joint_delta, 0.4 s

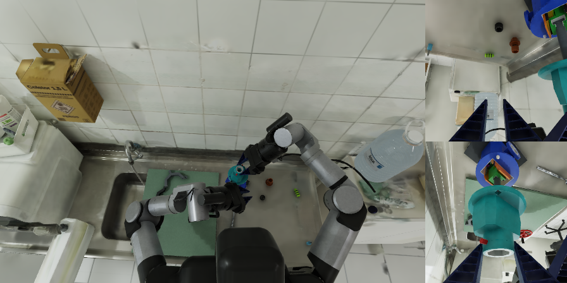R joints -108 -60 81 -69 -138 80 22, 427 -64 248, -9 50 -86, -98 -20 -1, 40. L joints -65 38 -29 -130 70 81 -111, 321 -91 231, 23 -67 -70, 94 34 -2, 23. Camera 58 50 1170, 48 0 -88, -2 -100 -1

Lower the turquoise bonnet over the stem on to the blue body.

R506499502492502490499460 L500500500500500500500501
